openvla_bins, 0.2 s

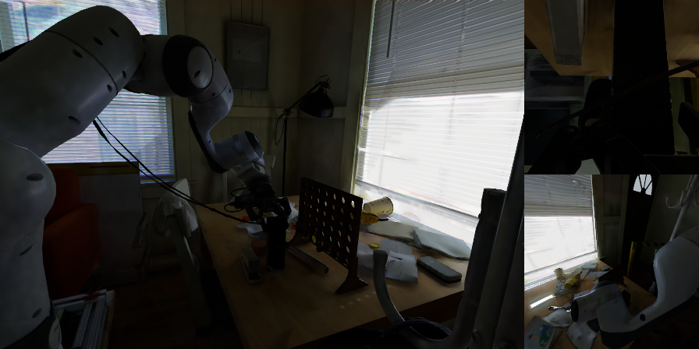R 40 154 742, 29 72 -63, 93 -6 36, 65. Camera 430, 2 -98 -21

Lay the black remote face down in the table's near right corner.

128 128 128 128 128 128 187
